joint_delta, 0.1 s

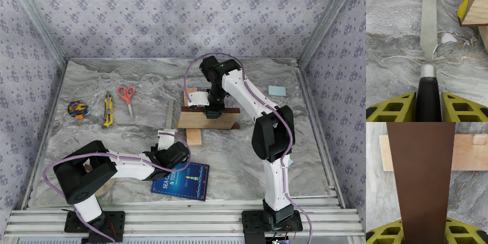R joints 25 122 112 -77 -7 -67, 374 -102 127, -1 13 -99, 100 5 0, 22. L joints -59 99 40 1 -38 -41, 275 67 35, 74 -2 -67, -7 -100 -5, 21. Camera -144 3 971, 49 0 -87, 0 -100 0

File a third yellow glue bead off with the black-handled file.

R500500500500500500478 L497495508519481496479
